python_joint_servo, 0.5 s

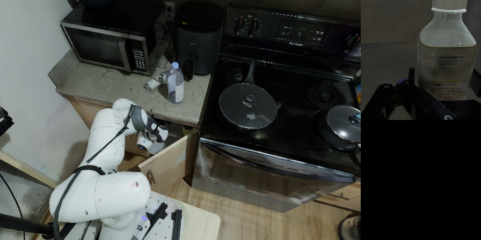R joints 27 95 -12 -70 -146 118 4, 712 114 -275, 98 -8 -18, -9 -100 0, 74. Camera -63 -241 892, 52 17 -83, 32 -95 0
arm.servo_j([0.469, 1.664, -0.204, -1.227, -2.556, 2.062, 0.064])
arm.gripper.move(0.074)

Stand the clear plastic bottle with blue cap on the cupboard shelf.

arm.servo_j([0.510, 1.510, -0.187, -1.515, -2.524, 2.082, 0.130])
